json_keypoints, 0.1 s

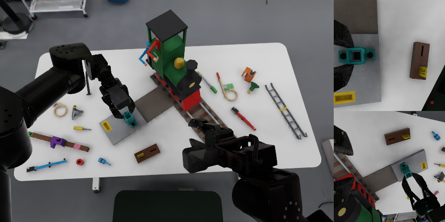R 362 -80 201, 46 42 -78, 84 8 54, 42. L 484 160 56, -24 -17 -96, -55 83 -1, 30. Camera 161 -12 856, 39 1 -92, 0 -100 -1
{"right": {"points": [307.1, -131.4, 294.5, 335.9, -82.9, 184.1, 388.3, -78.0, 217.5]}, "left": {"points": [513.1, 179.8, 171.0, 470.5, 181.0, 56.0, 498.3, 139.0, 56.3]}}

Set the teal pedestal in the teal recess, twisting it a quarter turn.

{"right": {"points": [307.2, -131.2, 294.5, 335.6, -82.7, 183.7, 388.9, -77.8, 217.7]}, "left": {"points": [511.6, 180.7, 169.7, 465.6, 187.1, 54.6, 500.3, 134.6, 55.0]}}
